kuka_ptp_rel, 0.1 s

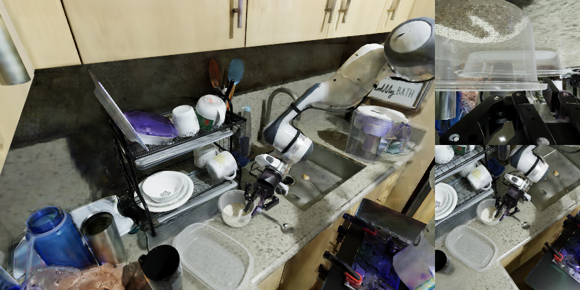R joints -47 41 39 -129 53 129 -152, 469 146 78, -2 91 -41, -100 -3 -1, 24. Camera 212 598 659, 57 -64 -52, -75 -66 -1

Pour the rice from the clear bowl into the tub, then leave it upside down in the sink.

PTP_REL {A1 -0.10, A2 0.11, A3 0.10, A4 0.02, A5 -0.31, A6 0.06, A7 0.47}
GRIP(0.2)
